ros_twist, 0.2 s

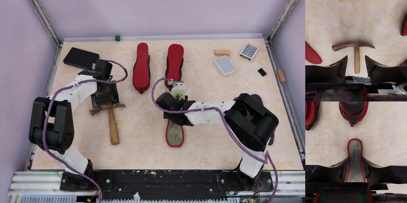R 303 -47 24, 69 0 -72, -1 -100 -1, 49. L 312 246 65, 26 6 -96, 21 -98 0, 61. Camera -165 15 956, 49 3 -87, 1 -100 -3

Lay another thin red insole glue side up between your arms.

right_twist: {linear: {x: 0.000, y: 0.000, z: 0.000}, angular: {x: 0.00, y: 0.00, z: 0.00}}
right_gripper: {position: 0.030}
left_twist: {linear: {x: -0.003, y: -0.002, z: 0.006}, angular: {x: -0.01, y: 0.01, z: 0.01}}
left_gripper: {position: 0.060}
